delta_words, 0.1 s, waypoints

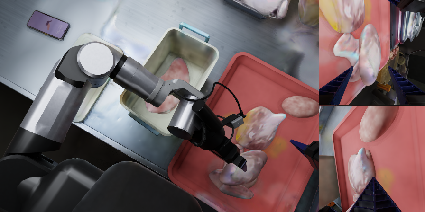R 465 845 42, -30 74 60, 60 64 -49, 0. L 242 794 -26, 63 64 -43, 47 -76 -44, 88. Camera 914, 0 98 20, 100 0 0

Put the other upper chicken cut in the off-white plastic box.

R right 0 L right 20 down 19 near 10 tipaway 1 ccw 1 close 1
